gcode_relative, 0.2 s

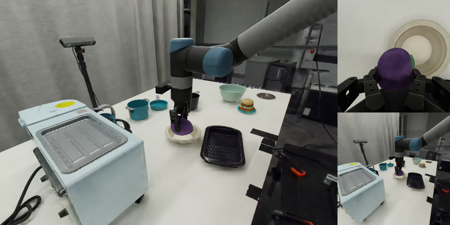R 558 15 110, 0 0 -100, 6 -100 0, 52. Camera 288 501 446, 50 -74 -45, -84 -54 -3

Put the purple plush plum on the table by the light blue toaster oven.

G91 G1 X0.3 Y0.2 Z0.3 A0.0 B0.0 C0.0 S11.3
